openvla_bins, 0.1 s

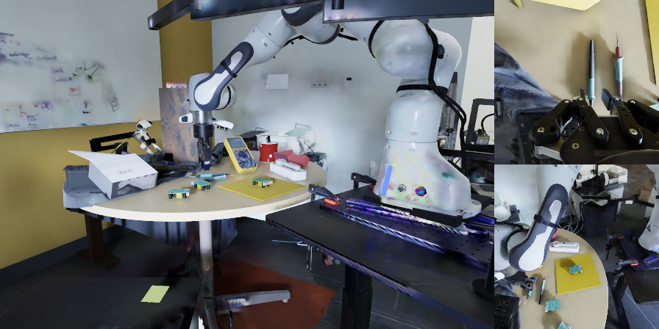R -162 8 1199, 2 97 22, 37 20 -91, 36. Camera 304, -1 -98 -21

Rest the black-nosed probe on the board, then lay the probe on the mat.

128 128 128 128 128 128 105
